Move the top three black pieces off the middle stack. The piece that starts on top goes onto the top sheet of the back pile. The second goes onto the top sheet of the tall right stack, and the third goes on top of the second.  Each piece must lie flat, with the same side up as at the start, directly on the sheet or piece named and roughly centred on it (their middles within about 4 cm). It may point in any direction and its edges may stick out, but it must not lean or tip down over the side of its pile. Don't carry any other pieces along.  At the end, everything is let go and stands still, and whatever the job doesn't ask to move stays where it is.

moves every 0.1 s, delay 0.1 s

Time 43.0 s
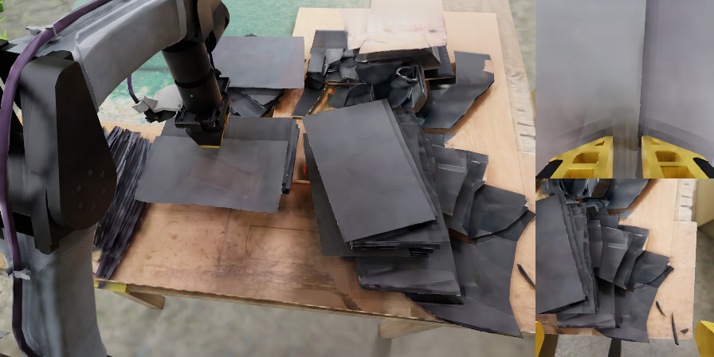C562 R569567299502588547600502492093 L468626339508599488514510598014

L501499504
L501501503
L501501502
L500501502
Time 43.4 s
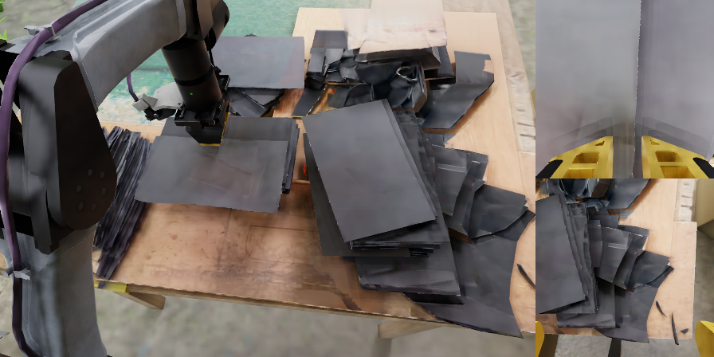C562 R569567299502588547600502492093 L468625339508599489514509599014

L500501502
L500502501
L501502501
L501502501
L500502501
L500502501
L500502501
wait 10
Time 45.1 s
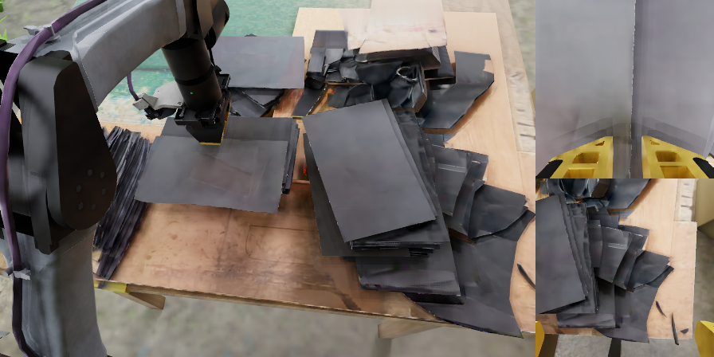C562 R569567299502588547600502492093 L468625340509599490514509599014

hold
L500491500500501500518
L500480502500501500518
L500468497506500499516
L498458490511500498507
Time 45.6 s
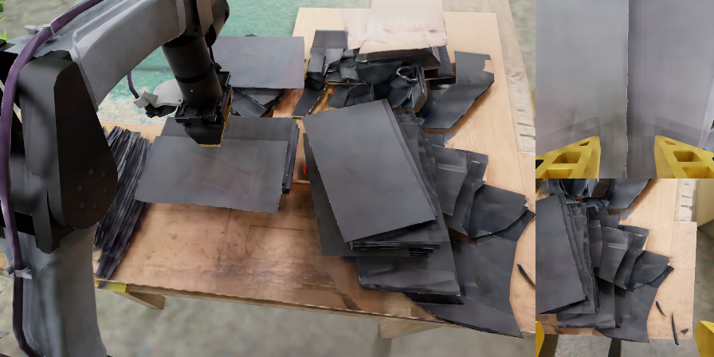C562 R569567299502588547600502492093 L469624341509599492514507599032

L496458478516499497500
L495452479525499496500
L497454483532498495500
L499461486535499495500
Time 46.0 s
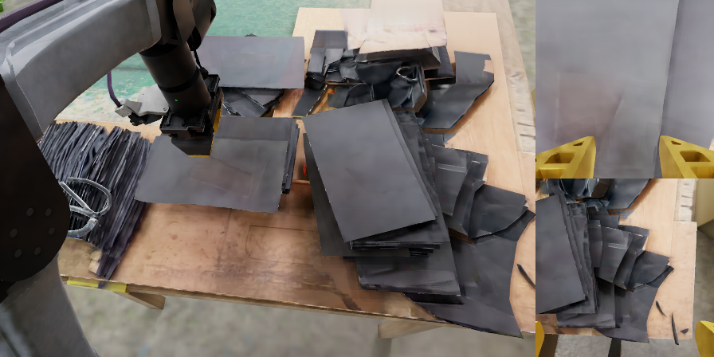C562 R569567299502588547600502492093 L466617332511599500513498599037

L500471488535498495500
L499475490535498495500
L499477492536497495500
L498476493537497495500
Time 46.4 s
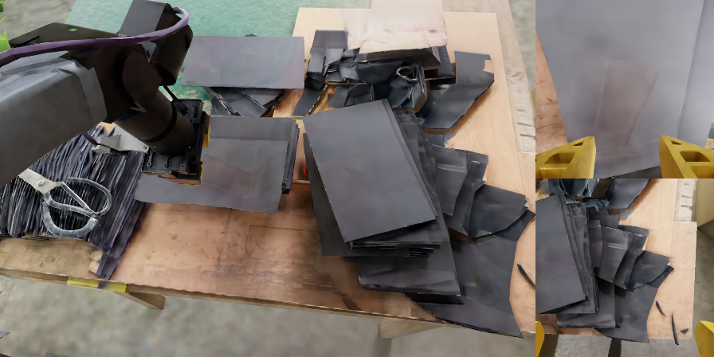C562 R569567299502588547600502492093 L465613319516596524512474596037

L498478492538497495500
L498480493538497495500
L498484494538496494500
L498487496538496494500
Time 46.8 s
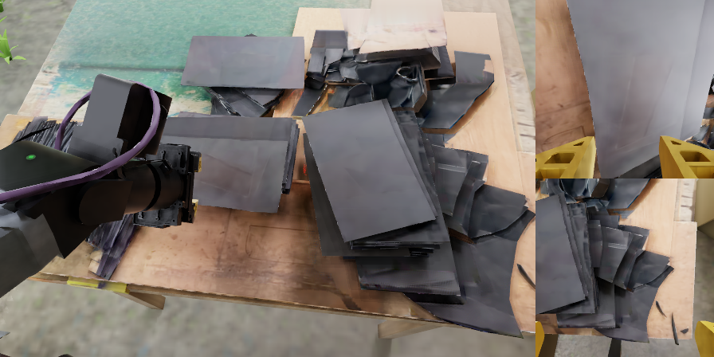C562 R569567299502588547600502492093 L463614309519585548511449585037

L499491499539495493500
L499492503539495493500
L500495511532495493500
L501492518525495493500
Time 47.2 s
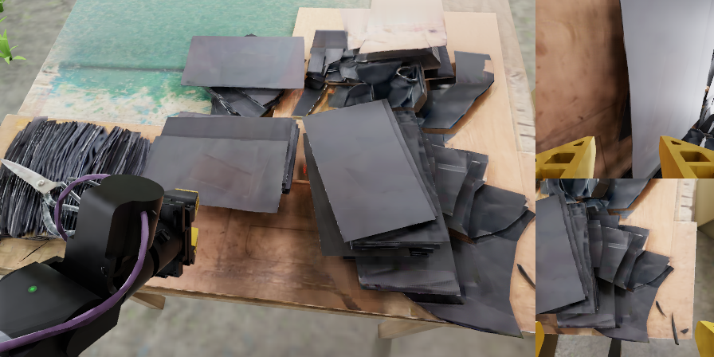C562 R569567299502588547600502492093 L462622301521571568509430570037

L503488521521495494500
L504486520518497494500
L504488517516497495500
L503487515514497495500
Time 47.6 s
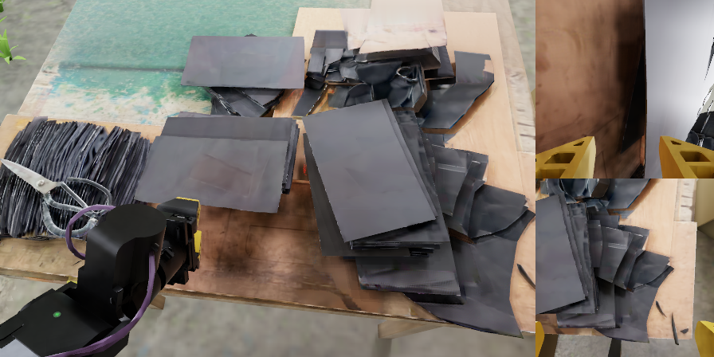C562 R569567299502588547600502492093 L462627302521563574506423564037

L502485514513497496500
L503483514513498496500
L503485513512498496500
L502488512511498496500
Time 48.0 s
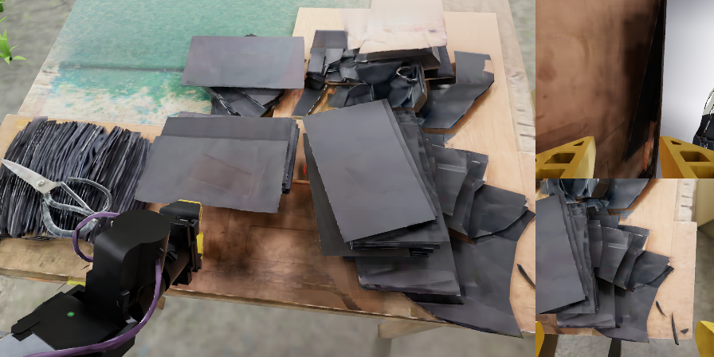C562 R569567299502588547600502492093 L462630302521562576505422562037

L502489511511498497500
L503485511511498496500
L503482512511498496500
L503479512511498496500
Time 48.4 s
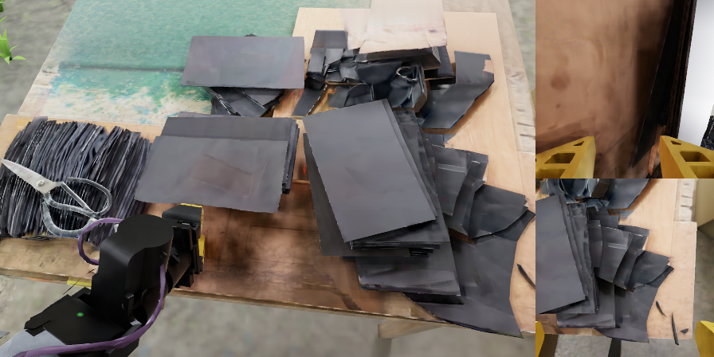C562 R569567299502588547600502492093 L462633302521562576505422562037

L502480511510498497500
L501482510509498497500
L501482510509498497500
L501483508508499498500
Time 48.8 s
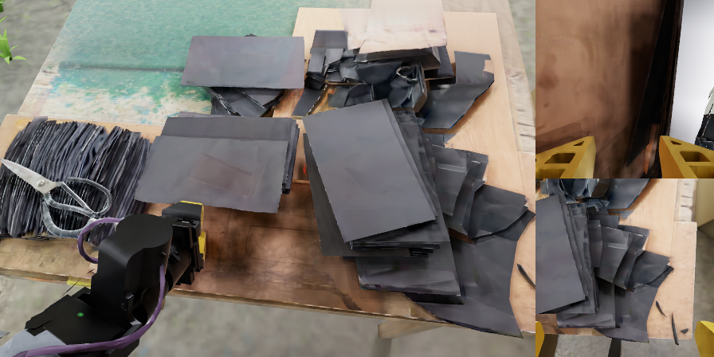C562 R569567299502588547600502492093 L462632303521559578504420560037

L501486506507499498500
L501491504505500499500
L501497502
hold
